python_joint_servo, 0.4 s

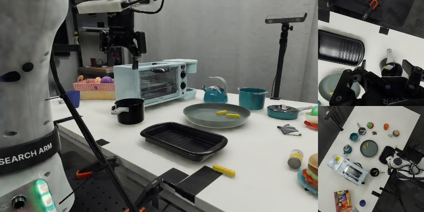R joints 14 -35 10 -161 13 129 -3, 315 151 224, 1 9 -100, -30 95 8, 88. Camera -63 -396 279, 67 70 -26, 72 -70 -4
arm.servo_j([0.242, -0.605, 0.169, -2.806, 0.224, 2.251, -0.046])
arm.gripper.move(0.088)

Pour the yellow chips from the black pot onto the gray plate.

arm.servo_j([0.291, -0.293, 0.356, -2.840, 0.200, 2.733, 0.003])
